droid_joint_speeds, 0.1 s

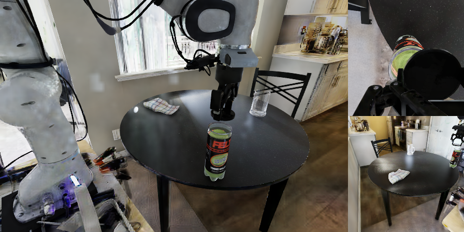R joints -17 -1 -18 -126 3 125 46, 438 -295 249, 2 3 -100, 99 15 2, 77. Camera -7 -556 503, 59 66 -47, 74 -67 -1

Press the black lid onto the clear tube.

[-0.03, 0.01, -0.01, -0.02, 0.01, 0.02, 0.66, 0.57]
